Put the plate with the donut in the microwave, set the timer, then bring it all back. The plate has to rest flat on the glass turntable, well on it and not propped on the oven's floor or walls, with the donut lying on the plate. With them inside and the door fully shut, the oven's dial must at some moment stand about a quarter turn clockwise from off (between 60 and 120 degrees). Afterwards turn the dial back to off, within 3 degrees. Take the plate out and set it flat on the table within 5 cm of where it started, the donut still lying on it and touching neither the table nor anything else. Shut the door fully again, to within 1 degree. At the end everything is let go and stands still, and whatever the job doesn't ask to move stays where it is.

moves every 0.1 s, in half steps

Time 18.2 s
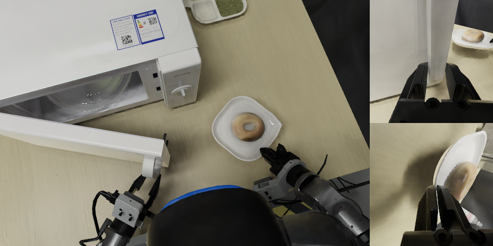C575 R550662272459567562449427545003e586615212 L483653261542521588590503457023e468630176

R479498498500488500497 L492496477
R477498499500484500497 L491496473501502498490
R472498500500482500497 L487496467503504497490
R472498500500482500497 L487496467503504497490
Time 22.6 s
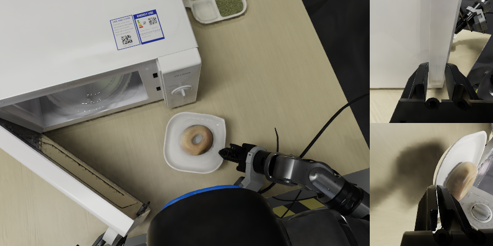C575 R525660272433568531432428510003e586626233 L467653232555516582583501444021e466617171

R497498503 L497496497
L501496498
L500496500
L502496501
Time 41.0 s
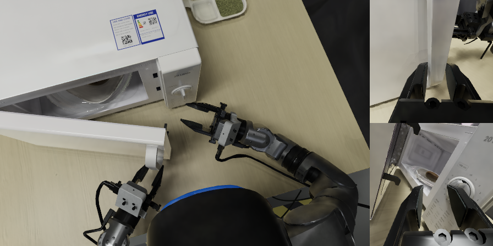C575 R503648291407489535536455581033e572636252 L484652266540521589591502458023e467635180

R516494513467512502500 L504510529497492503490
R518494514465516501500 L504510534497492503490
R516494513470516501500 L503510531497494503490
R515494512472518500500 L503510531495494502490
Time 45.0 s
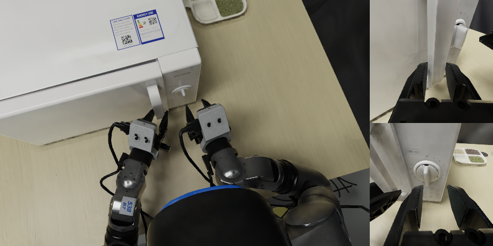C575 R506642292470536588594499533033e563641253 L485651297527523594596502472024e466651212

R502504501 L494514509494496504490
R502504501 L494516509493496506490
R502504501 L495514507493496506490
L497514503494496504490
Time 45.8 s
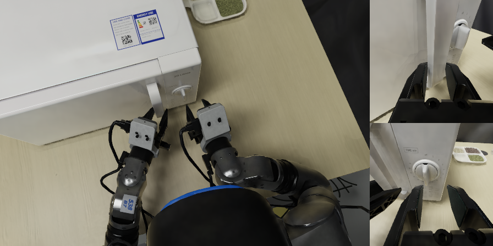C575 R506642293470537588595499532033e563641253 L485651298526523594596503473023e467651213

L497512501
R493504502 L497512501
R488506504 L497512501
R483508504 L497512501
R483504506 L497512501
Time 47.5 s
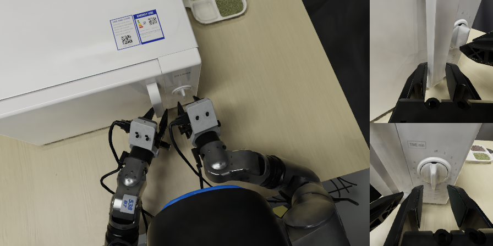C575 R501646296471538588595498532033e559642255 L485651298526523594596503473023e467651213

R494494509 L497512501
R494494509 L497512501
R494494510 L497512501
R496496511 L497512501
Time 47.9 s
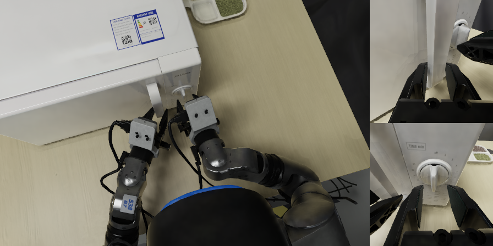C575 R501646297471538588595498532033e558641255 L485651298526523594596503473023e467651213

R497494507 L497512501
R496494505 L497512501
R497492503 L497512501
R497492503 L497512501
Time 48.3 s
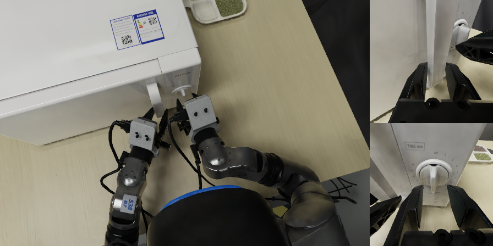C575 R501646298471538588595498532033e558641256 L485651298526523594596503473023e467651213

R497492503 L497512501
R497494501 L497512501
R499496502 L497512501
L497512501
L497512501
L497512501
L497512501
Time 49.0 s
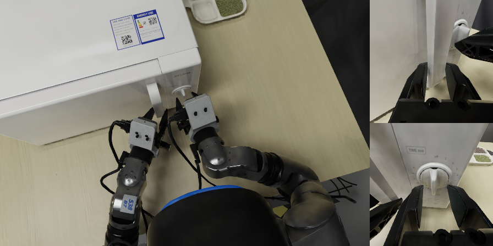C575 R501646298471537588595498532033e558641256 L485651298526523594596503473023e467651213

R500500500502500501466 L497512501
R500500500502500501466 L497512501
R499500497500500500481 L497512501
R501502498499500497492 L497512501
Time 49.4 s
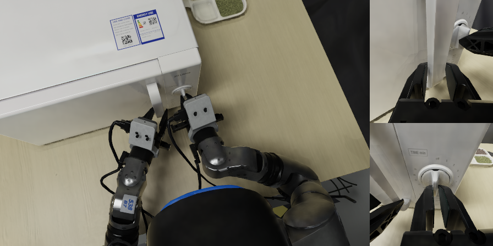C575 R500645298470536588595499533008e558641256 L485651298526523594596503473023e467651213

R503502499499500497492 L497512501
R501502498498500499492 L497512501
R501502498493500517492 L497512501
R501502498489500532492 L497512501
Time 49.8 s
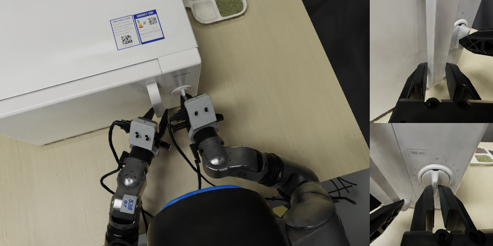C575 R500645298468536588595504532008e558642255 L485651298526523594596503473023e467651213

R499500497487500544492 L497512501
R499500497487500544492 L497512501
R501500498486500546492 L497512501
R501500498486500546492 L497512501
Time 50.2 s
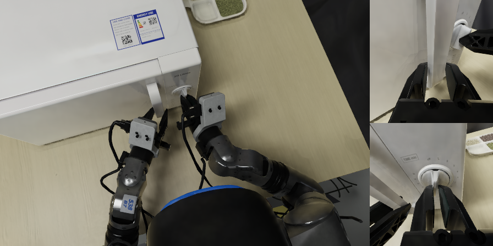C575 R500645298459533585590532531008e561643249 L485651298526523594596503473023e467651213

R501500498485500548492 L497512501
R501500498485500548492 L497512501
R501500498484500547492e495512457 L497512501
R503500499484502547492e491512458 L497512501
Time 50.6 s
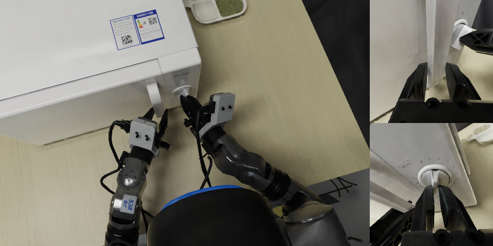C575 R500645298450527582577558528008e561645242 L485651298526523594596503473023e467651213

R504502500484502545492 L497512501
R503500499486500546492 L497512501
R503500499485500548492 L497512501
R503502499485500548492 L497512501
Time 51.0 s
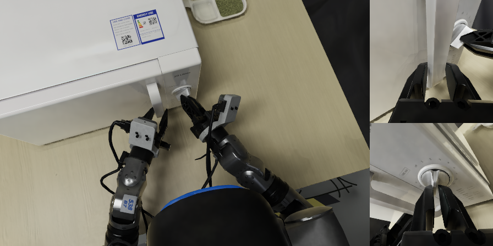C575 R500645298443519580557579522008e560646237 L485651298526523594596503473023e467651213

R503502499485500548492 L497512501
R503502499484500547492 L497512501
R504502500484502547492 L497512501
R504502500484502547492 L497512501
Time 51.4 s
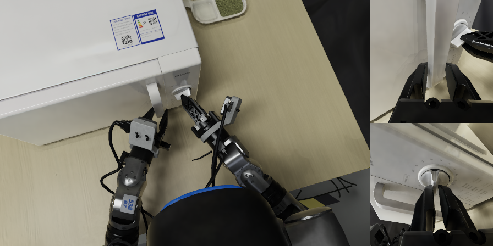C575 R501645298439509579533593515008e558647234 L485651298526523594596503473023e467651213

R504502500484502547492 L497512501
R504504500484502547492 L497512501
R504504500489502532492e483502483 L497512501
R504504500493502517492e490502487 L497512501
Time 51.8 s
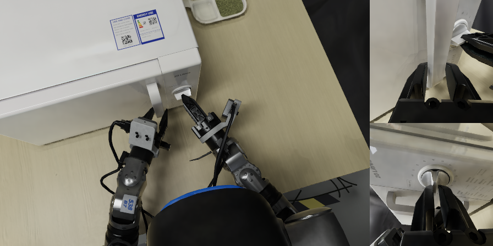C575 R501645298438500578511599508008e555647231 L485651298526523594596503473023e467651213

R504504500 L497512501
R504504500 L497512501
R504504500 L497512501
R504504500 L497512501
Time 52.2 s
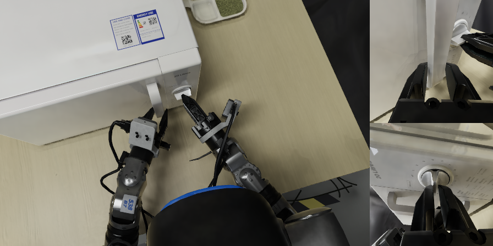C575 R501645298438500578510599508008e555647231 L485651298526523594596503473023e467651213

R504504500 L497512501
R504504500 L497512501
R504504500504502484492 L497512501
R504504500508502469492 L497512501
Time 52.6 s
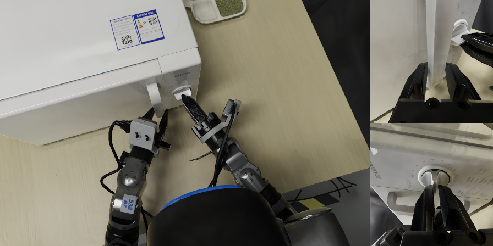C575 R501645298438501578513599508008e555647231 L485651298526523594596503473023e467651213

R503504499512502458492 L497512501
R503504499514502454492 L497512501
R504504500514502454492 L497512501
R503504499512500453492 L497512501
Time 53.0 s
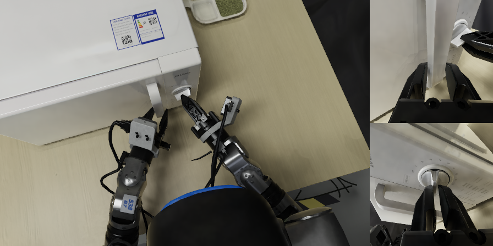C575 R500645298440511579537591516008e557647233 L485651298526523594596503473023e467651213

R503504499512500453492 L497512501
R503504499515500452492 L497512501
R503504499515502452492 L497512501
R503504499515502452492e503498514 L497512501
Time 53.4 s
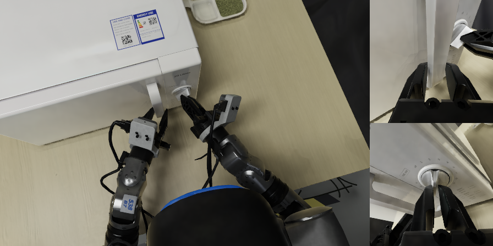C575 R500645298443520580558579522008e559646236 L485651298526523594596503473023e467651213

R503504499514502454492 L497512501
R503504499514500454492 L497512501
R503502499515500452492 L497512501
R503502499515500452492 L497512501
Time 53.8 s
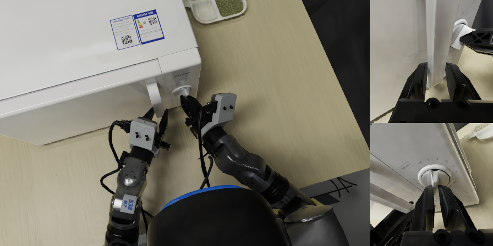C575 R500645298451528582578556527008e560646241 L485651298526523594596503473023e467651213

R503504499515500452492 L497512501
R503504499515500452492 L497512501
R503504499515500452492 L497512501
R503504499515500452492 L497512501
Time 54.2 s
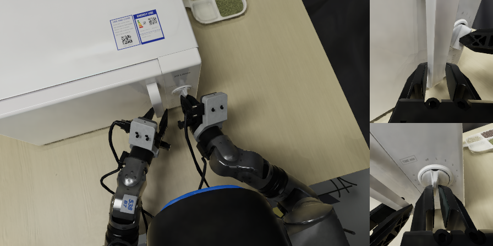C575 R500645298460534585590531530008e559645246 L485651298526523594596503473023e467651213

R503504499515500452492e482498525 L497512501
R503504499515500452492e478498524 L497512501
R504504500513500449492 L497512501
R503504499513498449492 L497512501
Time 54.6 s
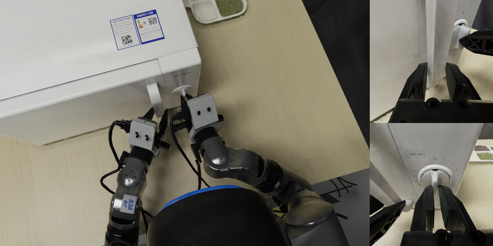C575 R500645298469536588595502532008e556644251 L485651298526523594596503473023e467651213

R503504499509498467492 L497512501
R503504499504500484492 L497512501
R502502501500500494527 L497512501
R502502501502500494527 L497512501
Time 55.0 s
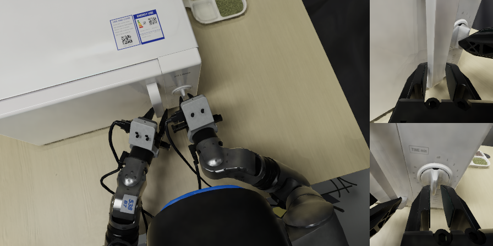C575 R501645298473537589594493532023e555644253 L485651298526523594596503473023e467651213

R500500500501500496519 L497512501
L497512501
L497512501
L497512501
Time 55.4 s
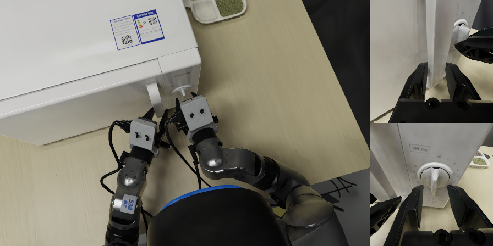C575 R501646298473537589594492532033e555644253 L485651298526523594596503473023e467651213

L497512501
L497512501
L497512501
L497512501
L497512501
L497512501
L497512501
L497512501
L497512501
R503498488498498506500 L497512501
R507496477496498511500 L497512501
R507494471496500516500 L497512501
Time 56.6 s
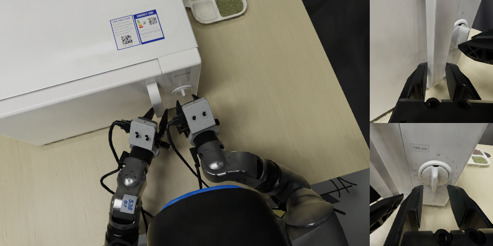C575 R501645296472537588595495532033e556644251 L485651298526523594596503473023e467651213

R514490475498500510500 L497512501
R522486483 L497512501
R529484488 L497512501
R526490489 L497512501
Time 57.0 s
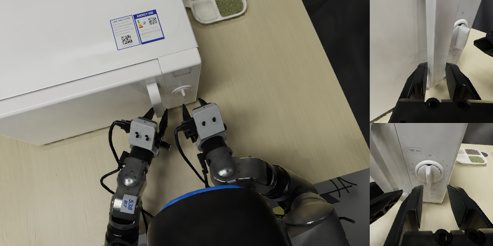C575 R505643293471535589595497532033e559644249 L485651298526523594596503473023e467651212

R514496491500490500478 L498512488496500500490
R503500493504482501478 L501512477496502500490
R498502495506478500488 L502510467497504501490
R495500496506480502500 L502512468
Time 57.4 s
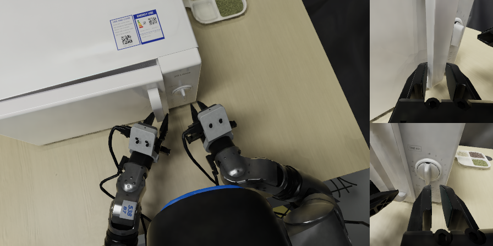C575 R506643293464534587592496539012e564642249 L486651295527523593596503471024e466651210

R495500496508480501500 L500512468496502500490
R495502496509480499500 L500510468496502500490
R497502497509480499500 L499510463496504500490
R497502497509482499500 L500510468
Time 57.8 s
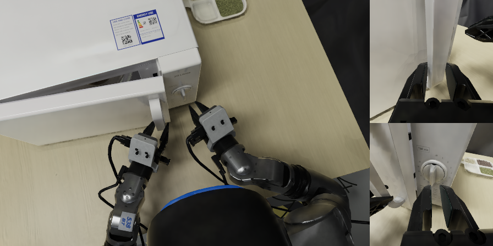C575 R506643292453529583585492551012e570639249 L486651289530522593595504469023e466649203

R497502497509482499500 L498510467496502499490
R494504498510480497500 L498510467498502499490
R496504499512480496500 L497510464
R497504497510482497500 L497510469497502501490
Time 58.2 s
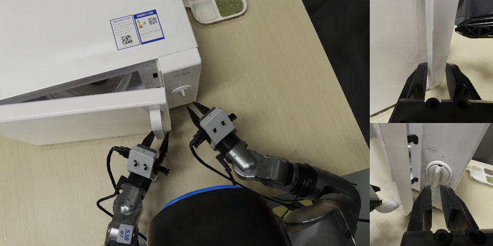C575 R505643292444525579579488560012e573636249 L486651285531521593594503467024e465647198

R497504497512484498500 L496510466496504500490
R495504496512482496500 L494510465
R496504499515482495500 L495508464496504499490
R496504499513484494500 L495508468
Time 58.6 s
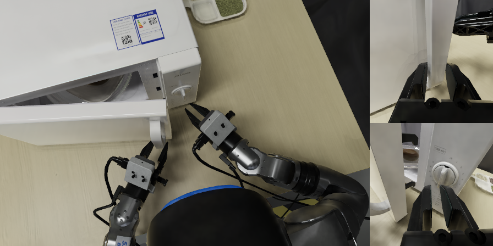C575 R504644292435520573571481568012e576634249 L486651279535521592593504464023e465644191

R494502498515484495500 L493508467496502499490
R494502498515484495500 L494508465496502499490
R494504498517484494500 L493508463496504499490
R494502498515486495500 L493508467
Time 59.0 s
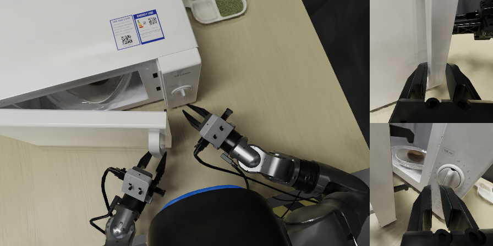C575 R503645291429516568563472572012e577633250 L486651273537520591592504462023e465639185

R494502500517486494500 L491508468496502499490
R492502499517488494500 L492508467496502499490
R492504499520488493500 L490508464496502499490e492464471
R494504498517488494500 L491508468496502499490e491468475
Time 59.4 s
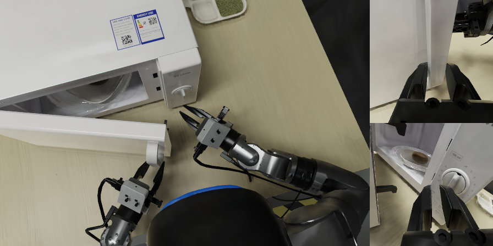C575 R502646291425512564557464574012e576633251 L485651268539520590591504460023e465635181

R493504497517488494500 L491508468497502497490
R492504499520490493500 L489508468497502497490
R490506498521490491500 L488508465496504499490
R492504499518492492500 L489508468
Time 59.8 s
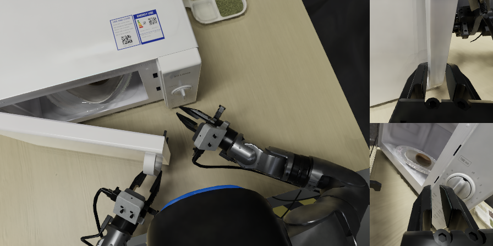C575 R500647291420508560549451572012e575633253 L483652263541519589590504457023e464630177

R492504499518492492500 L487508467496502499490
R490504498520494493500 L485508466496502499490
R488506497523492492500 L484508464497504497490
R492504499520494493500 L487508467
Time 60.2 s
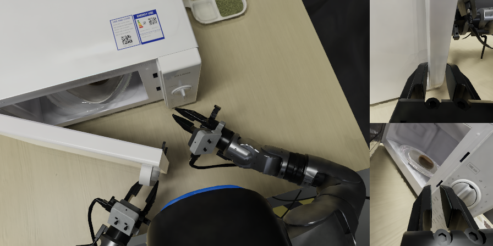C575 R498648291418505556543441568012e574633254 L482652258544518588589504454023e465626174

R491504501521496491500 L485508466
R489504500521496491500 L483508466496502499490
R488506502521496489500 L482508463
R490506503519496490500 L485508468496502499490
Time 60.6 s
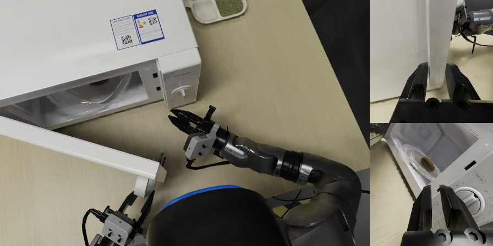C575 R495649290416502554537430561012e572634256 L480652253546517587588504453022e466623173

R490506503517498489500 L483508467496502499490
R488506502518498488500 L483508466494504498490
R488506502520498486500 L480508462494504498490
R490506503518498488500 L481508467
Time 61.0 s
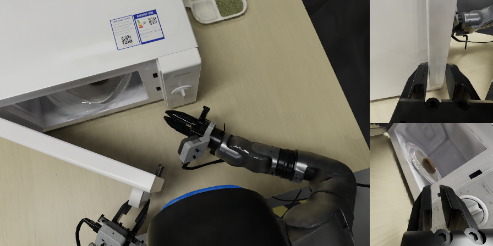C575 R493650290415502552531422554012e570634257 L478652248549516586587504450022e465620172

R490506505517498485500 L481508467494502498490
R487506506517498485500 L479508466
R485506505517498483500 L478508463494502498490
R488506504517500485500 L479506466
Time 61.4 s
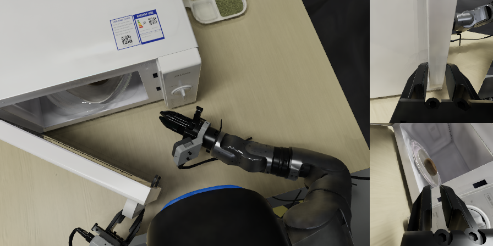C575 R490651291414505550522414546012e568634259 L475652243551515585585504448022e465618171

R488506504515500482500 L478506468496502499490
R486504503514500482500 L477508465
R483502504514500482500 L475506465496502500490
R487502506513500484500 L475506465494502500490
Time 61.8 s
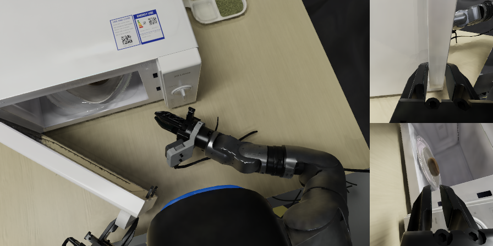C575 R487652291414510550512409539012e565635261 L472652239553514584584504446022e464617171

R487502506512500481500 L475506466494502500490
R485502505511500478500e483506506 L473506466494502498490
R483500506511500478500e480506507 L471506465494502498490
R486498509512502481500 L473506466494502500490
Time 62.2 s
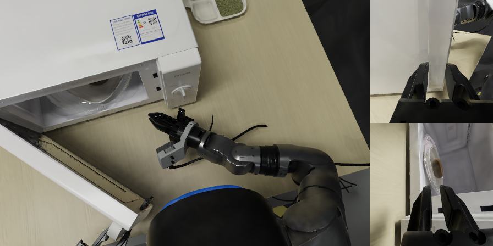C575 R484652291415517550500406533012e561635263 L469652235556513582582504443021e463616171

R484500513512502475500 L481506477494500500490
R477502510509500467500 L489506485494498500490
R483502511507502472500 L491506490494498500490
R485504511504502474500 L493506491494498500490
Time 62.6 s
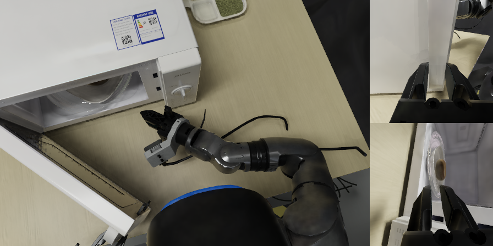C575 R479652292419529550483405528012e555633267 L468652233556513582582504443021e463616171

R482506512504502469500 L493506491494498500490
R482502514505502472500 L493506491494498500490
R485506518502504473500 L495506491494498500490
R484506519502504473500 L496506494494498500490
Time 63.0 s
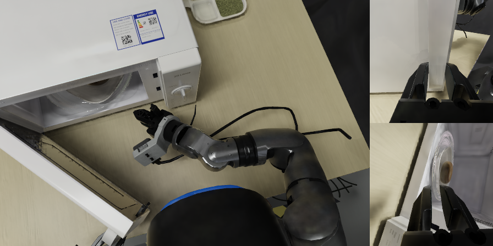C575 R475652293424542550467409526012e548631271 L467652233556513582582504443021e462616171

R480504524503504471500 L497506497
R480506524499504474500 L499504497
R482508529499506476500 L499504497
R482508529495508479500 L501504498
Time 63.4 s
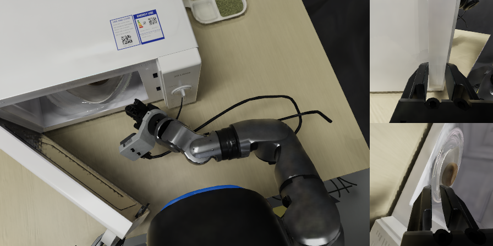C575 R470652296432552551454415525012e540626274 L467652232556514582582504443021e462615171

R483506528497506481500
R486506525496506483500
R489504523496506488500
R492502527497508492500
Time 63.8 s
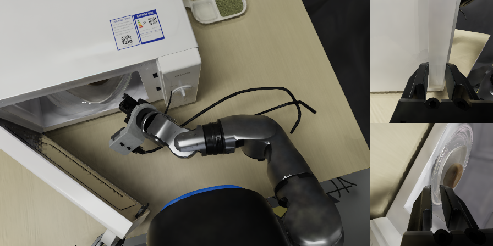C575 R467653298438559551446420527012e534623275 L467652232556514582582504443021e462615171

R491500524497506497500
R491498524497506497500
R489496523496506499500
R489494522496506499500
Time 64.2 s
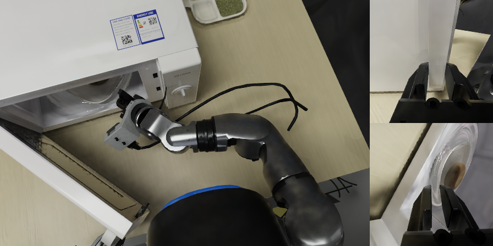C575 R465654301441562552444422528012e530622275 L467652232556514582582504443021e462615171

R492494520496506499500
R493494519498506499500
R493496517
R495496517498506499500
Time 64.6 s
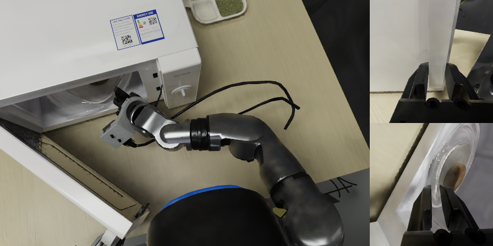C575 R463654302443563552443423529012e528621274 L467652232556514582582504443021e462615171

R494494515
R494492515
R495494513497504501500
R495492513
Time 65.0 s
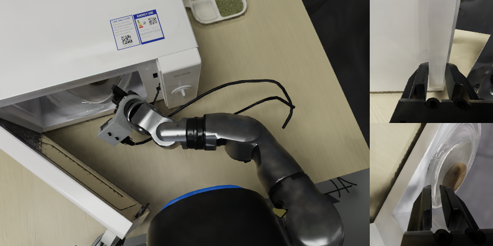C575 R462654303444564552442424530012e526620274 L467652232556514582582504443021e462615171

R494492515498504499500
R495492513
R496494516
R494496510496504500500
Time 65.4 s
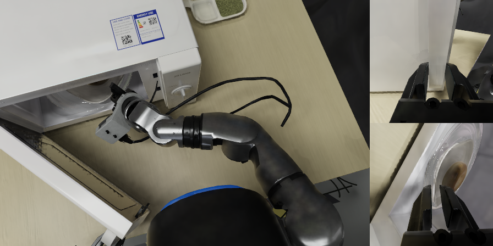C575 R461654304445565552441425530012e525620273 L467652232556514582582504443021e462615171

R494494515497506501500
R496494516
R497494512
R498492510
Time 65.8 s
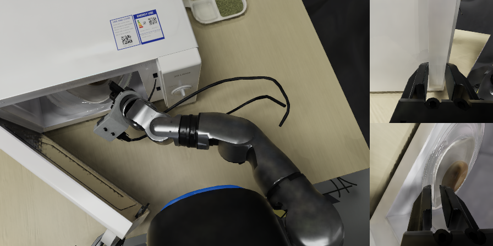C575 R460655306446565553441426532012e523619273 L467652232556514582582504443021e462615171

R497490507
R498490506
R498492506
R498492506
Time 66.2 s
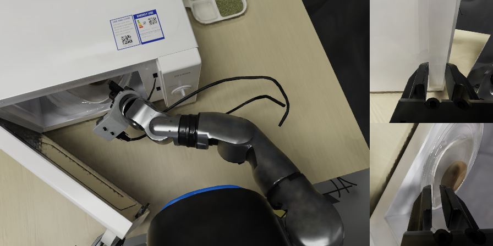C575 R460654306446565553442425532012e523619273 L467652232556514582582504443021e462615171

R500494506
R501496503
hold
hold
